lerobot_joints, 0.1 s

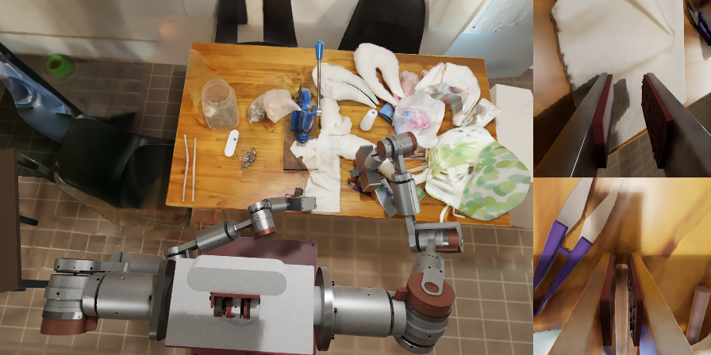R joints 138 -63 -116 -80 42 115 -80, 475 -387 18, 0 1 -100, 98 17 0, 7. L joints -93 -112 159 -86 7 63 -67, 369 -196 26, 29 -65 -70, -14 -75 65, 17. Camera 28 -49 1312, 31 2 -95, 6 -100 0
{"right_j1.pos": 137.7, "right_j2.pos": -63.1, "right_j3.pos": -115.6, "right_j4.pos": -80.3, "right_j5.pos": 41.6, "right_j6.pos": 115.0, "right_j7.pos": -80.2, "right_grip.pos": 8, "left_j1.pos": -93.3, "left_j2.pos": -112.3, "left_j3.pos": 158.7, "left_j4.pos": -86.5, "left_j5.pos": 7.3, "left_j6.pos": 62.7, "left_j7.pos": -67.1, "left_grip.pos": 20}

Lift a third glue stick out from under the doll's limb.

{"right_j1.pos": 137.7, "right_j2.pos": -64.1, "right_j3.pos": -114.8, "right_j4.pos": -80.6, "right_j5.pos": 42.1, "right_j6.pos": 115.4, "right_j7.pos": -78.7, "right_grip.pos": 0, "left_j1.pos": -93.3, "left_j2.pos": -112.3, "left_j3.pos": 158.7, "left_j4.pos": -86.5, "left_j5.pos": 7.3, "left_j6.pos": 62.7, "left_j7.pos": -67.1, "left_grip.pos": 20}
